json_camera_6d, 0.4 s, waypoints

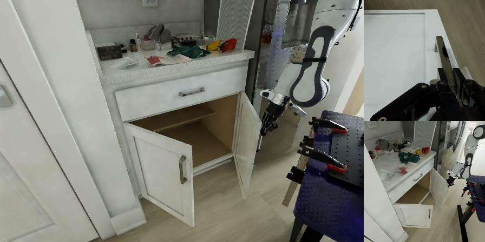R 405 57 877, -18 83 53, -11 52 -85, 15. Camera 194, -6 -86 -51
{"arm": {"position": [0.405, 0.057, 0.877], "rotation": [0.978, 0.209, 0.005, -0.106, 0.518, -0.849], "gripper": 0.015}}

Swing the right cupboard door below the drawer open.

{"arm": {"position": [0.408, 0.056, 0.868], "rotation": [0.980, 0.199, 0.026, -0.081, 0.510, -0.856], "gripper": 0.040}}
